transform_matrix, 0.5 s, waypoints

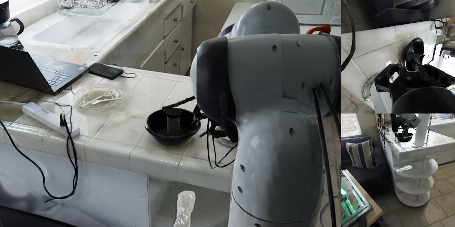R 592 -32 388, 41 50 -76, 49 58 65, 40. Camera -293 185 1037, 83 -12 -55, -15 -99 0
matrix: -0.765 0.494 0.413 0.592 0.644 0.579 0.500 -0.032 0.008 0.649 -0.761 0.388; gripper: 0.040

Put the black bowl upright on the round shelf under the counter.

matrix: -0.768 0.489 0.413 0.610 0.640 0.590 0.491 -0.026 -0.004 0.642 -0.767 0.370
